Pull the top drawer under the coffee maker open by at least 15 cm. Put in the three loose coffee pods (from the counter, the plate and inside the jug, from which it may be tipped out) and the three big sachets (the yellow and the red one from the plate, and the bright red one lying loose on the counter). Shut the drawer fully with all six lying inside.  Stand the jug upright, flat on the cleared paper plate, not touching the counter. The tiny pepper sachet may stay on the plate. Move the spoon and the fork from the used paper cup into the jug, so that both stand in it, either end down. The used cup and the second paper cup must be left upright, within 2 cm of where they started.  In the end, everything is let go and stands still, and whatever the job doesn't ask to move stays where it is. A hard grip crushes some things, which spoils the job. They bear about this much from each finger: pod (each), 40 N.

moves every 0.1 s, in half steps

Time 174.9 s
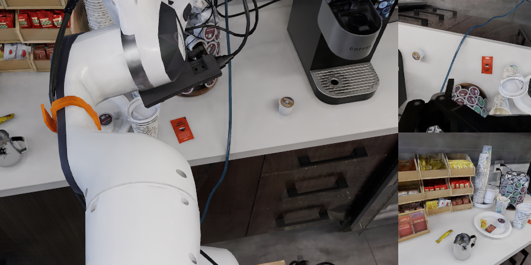C555 R493676400521596518408526471088e489618269

R511520520500500500460
R522538541500500500460
R531552557500500500460
R541562569500500500466
R545566574499500498476
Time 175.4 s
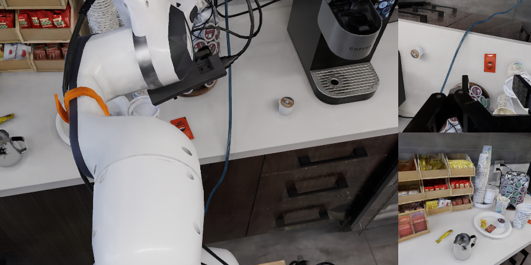C555 R496683407521596519408525471053e489615275

R545564574499500498485
R545562574499498498495
R545562576
R545556574
R551558568502506506500
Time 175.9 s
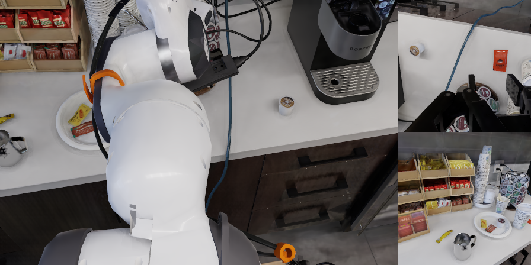C555 R502696419520596519407525472043e489610289

R559560561506516511500
R563558553507520517500
R567560537511526520500
R567560525512528524500
R568560514512528524500
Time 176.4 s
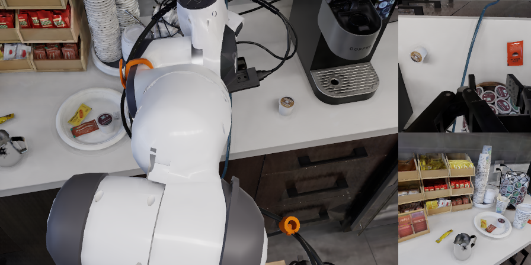C555 R514708426513597521402516485043e490608300

R568562503512526524500
R570562494512526524500
R568560491512524524500
R570560488514524523500
R572562487514524523500
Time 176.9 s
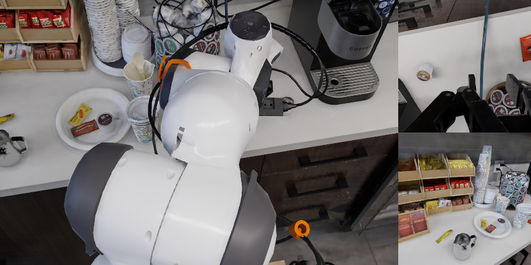C555 R527719425503596527400502504043e493608305

R572560487514524523500
R570562488514524523500
R566562491514524523500
R565560494513524521500
R568562495511524522500
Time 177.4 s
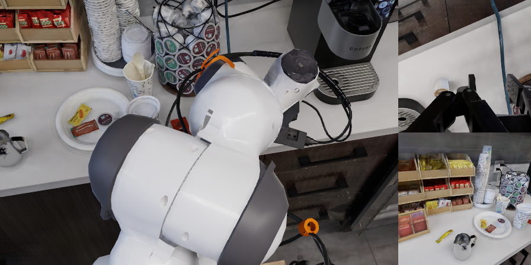C555 R540731421492594534403485520043e497608313

R571562498511524520500
R574560501510524518500
R580560506512524517500
R580560508510524518500
R579560510510522518500
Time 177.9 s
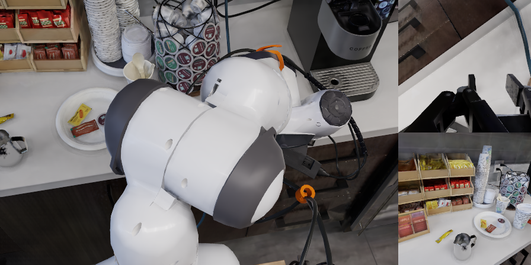C555 R552743418486589543412469535043e499610327

R581562512511522520500
R583564511511522520500
R587564510511522520500
R589566509511522520500
R588568512511524522500
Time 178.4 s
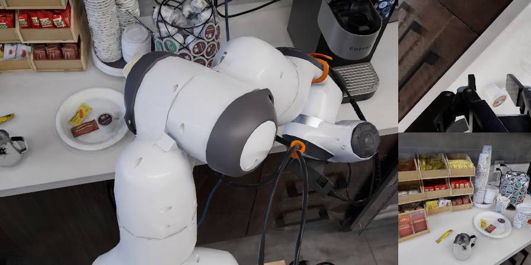C555 R565753417482584551424455547043e501618346

R583568515511524522500
R583572515511524522500
R581574518513524521500
R580572518513522521500
R580574520514524523500
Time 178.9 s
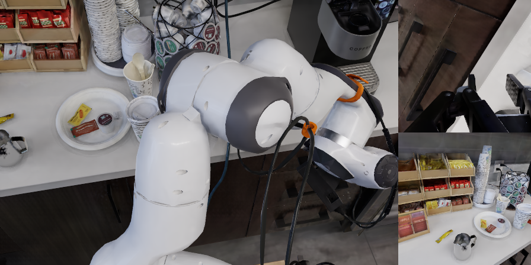C555 R578766417480578560439443555043e510630360

R582574520514524523500
R581572522514526523500
R579574525514526525500
R578574527515528527500
R576572528515528527500
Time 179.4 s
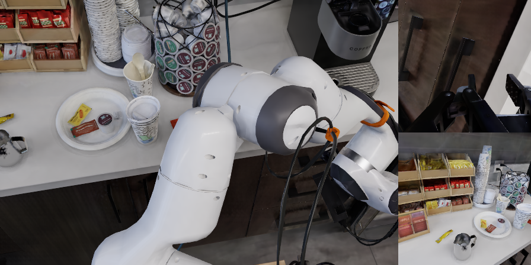C555 R591779418481570568457431559043e523645366

R575574530515528527500
R574576535515528527500
R572574536514526525500
R565576546514526525500
R559576552514526525500
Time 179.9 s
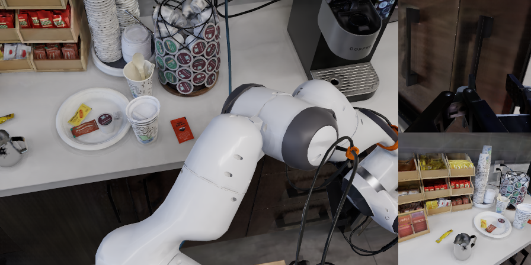C555 R602793421484563576477423559043e534660368

R552572557514524523500
R540554546511518520500
R528542548508510512500
R519530546507506508500
R513522548506504504500
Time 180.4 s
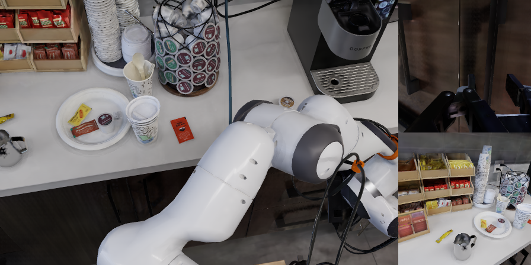C555 R605802428485559579488419558043e539672368

R512518544506504504500
R514518536503504503500
R516516529503506501500
R516516524501506502500
R516516524501506502500
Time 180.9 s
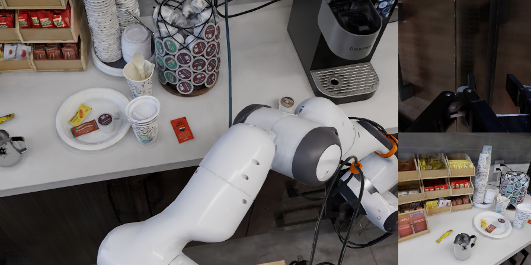C555 R604805433484558580488418557043e540676369

R514516525
R514514523
R514510518
R514508512500506500500
R516504510500506500500
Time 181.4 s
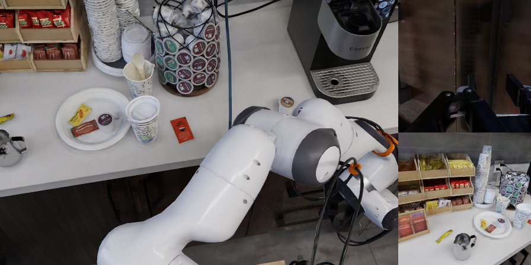C555 R604807436483558580488418557043e540678370

R515502508500506500500
R515502508
R513502508
R511502507
R508502504
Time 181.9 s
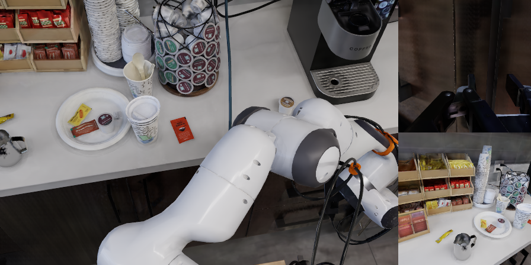C555 R606807437485558580489419557043e540678370

R504502501
R504500499
hold
hold
hold
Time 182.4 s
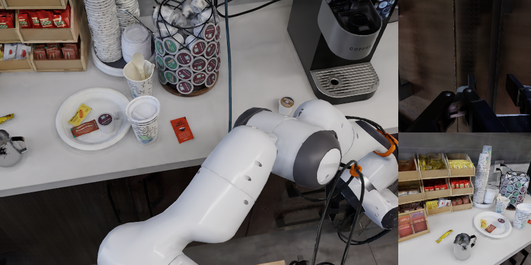C555 R607807436486558580490418557043e540679369

hold
R498500501500500500460
R498500501500500500460
R498500501500500500460
R498500501500500500470
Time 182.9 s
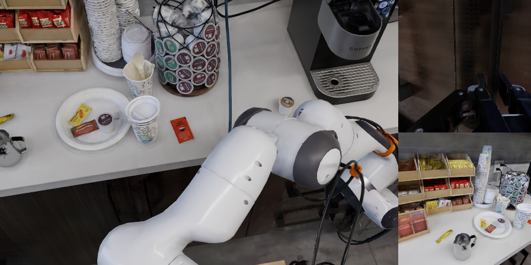C555 R606807437486557581490418557018e540679369

R500500500500500500479
R499502498500500500487
R499502498500500500487
R499502498500500500486
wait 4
R504502467
R509502438
R515502415
R519502389
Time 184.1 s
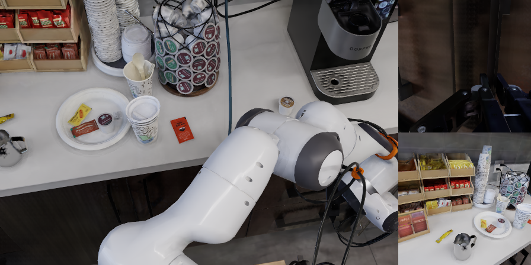C555 R607807434485556581491417555014e541678368

R522502371
R522502367
R524502366
R523502369
R521502378
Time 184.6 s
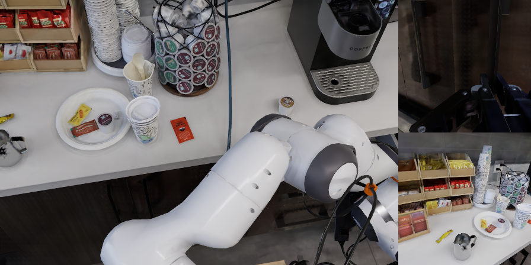C555 R610807416485555582491417555014e547676362

R521502378
R521502378
R521502382
R520502380
R521502382
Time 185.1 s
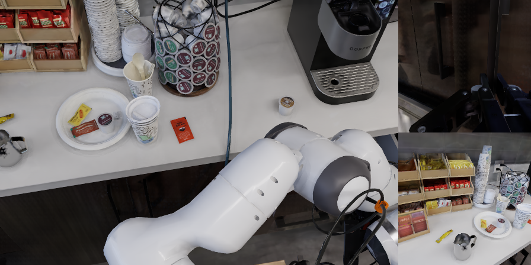C555 R613807398485555582491417555014e551675356

R520502386
R515502411
R513502422
R512502433
R511502442
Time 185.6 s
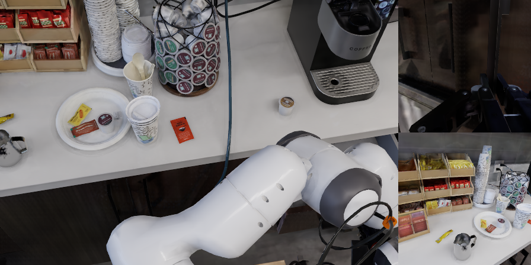C555 R615807386486556582491417555014e555675351

R509502444
R509502449
R507502451
R508502453
R507500456
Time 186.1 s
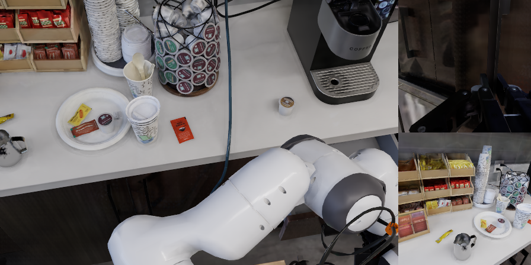C555 R616807381486556582491417555014e556675349

R507500456
R507500458
R505500465
R505500469
R505500475
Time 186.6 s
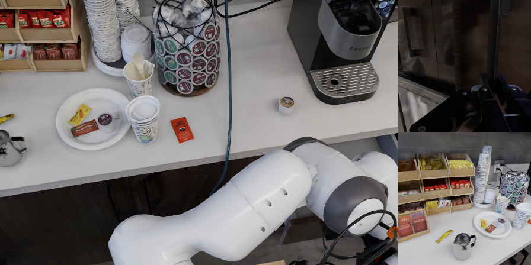C555 R617807378486556582491417555014e557675348

R503500478
R503500478
R503500478
R503500478
R503500478
R503500478497498499522
R503500478497498499522
R503500478497498499522
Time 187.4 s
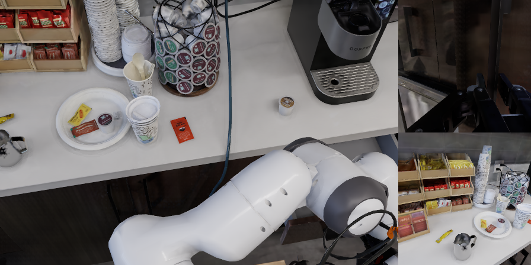C555 R617807377486557581491418556027e557675347

R501500483497496499514
R497500490500496500505
R495498497
R492498502
R492498502
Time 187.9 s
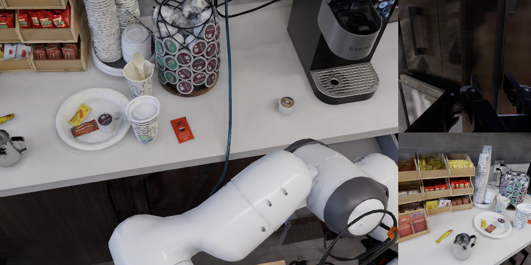C555 R618807375486558580490418557036e557676347

R494496502
R496496501
hold
hold
R504464473
